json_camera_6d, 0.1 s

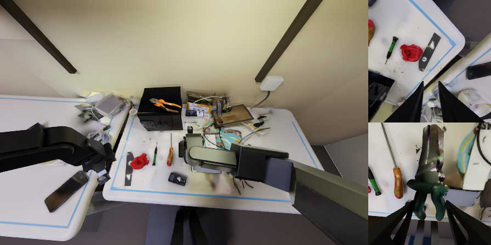R 29 158 563, -3 51 86, 100 -1 4, 66. L -322 169 482, -2 50 87, -82 49 -30, 29. Base. Camera 662, 1 -50 -87
{"right": {"position": [0.029, 0.158, 0.563], "rotation": [-0.032, -0.860, 0.510, 0.999, -0.013, 0.042], "gripper": 0.066}, "left": {"position": [-0.322, 0.169, 0.482], "rotation": [0.570, 0.716, -0.404, -0.822, 0.487, -0.297], "gripper": 0.029}, "base": [0.000, 0.000, 0.000]}

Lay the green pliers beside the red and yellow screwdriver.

{"right": {"position": [-0.001, 0.138, 0.585], "rotation": [-0.014, -0.881, 0.472, 1.000, -0.001, 0.028], "gripper": 0.050}, "left": {"position": [-0.321, 0.169, 0.483], "rotation": [0.569, 0.716, -0.404, -0.822, 0.486, -0.296], "gripper": 0.030}, "base": [0.000, 0.000, 0.001]}
